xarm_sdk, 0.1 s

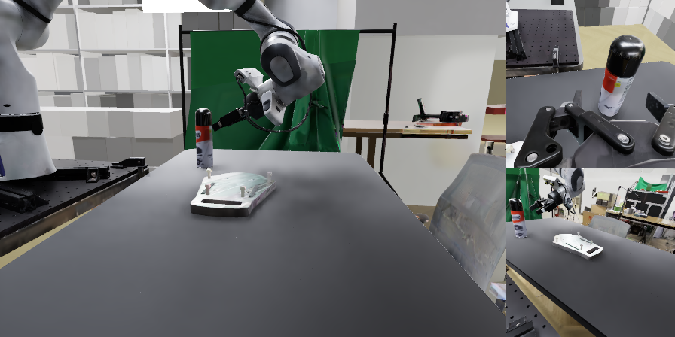R 387 334 137, -86 15 -49, 15 99 3, 88. Camera 689 -676 272, -19 95 -25, 98 19 0
arm.set_servo_cartesian([387.3, 334.3, 137.2, 176.1, -60.7, 174.7])
arm.set_gripper_position(850)

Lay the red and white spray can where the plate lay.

arm.set_servo_cartesian([393.9, 347.2, 130.5, 179.9, -62.7, 170.0])
arm.set_gripper_position(849)
